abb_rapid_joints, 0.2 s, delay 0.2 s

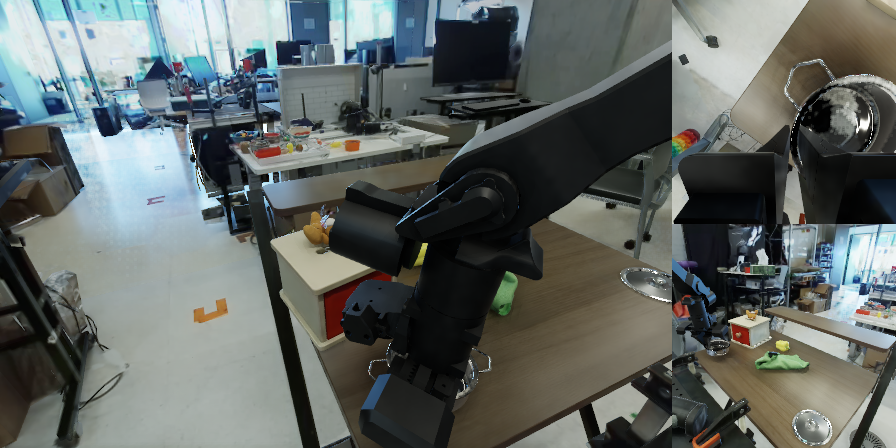R joints 39 141 102 -43 0 1, 375 305 50, 10 8 -99, 62 -78 0, 5. Camera 199 450 365, 84 -30 -46, -36 -93 -4
MoveAbsJ [39.2,141.4,101.9,-43.1,0.2,0.5], vmax, fine, tool0;
g_MoveTo 5.1;

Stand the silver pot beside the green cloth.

MoveAbsJ [29.7,137.3,110.6,-56.1,-0.1,-15.7], vmax, fine, tool0;
g_MoveTo 0.0;
